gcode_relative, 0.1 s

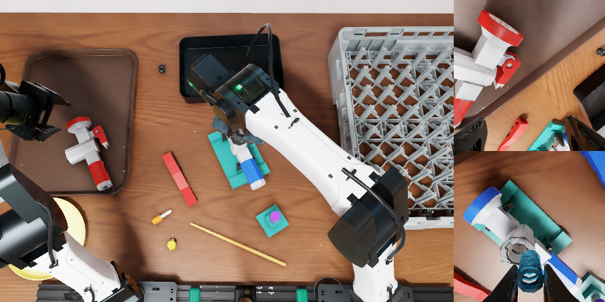R 337 6 173, 23 -10 -97, -37 -93 1, 17. L 368 400 167, 31 -32 -90, 81 -40 42, 54. Camera 29 38 898, 34 1 -94, 1 -100 0

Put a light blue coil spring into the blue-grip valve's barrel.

T1 G91 G1 X0.2 Y0.3 Z-5.7 A0.0 B0.0 C0.0 S10.4
T2 G91 G1 X-0.1 Y13.0 Z-3.8 A1.9 B-0.5 C-0.5 S54.4
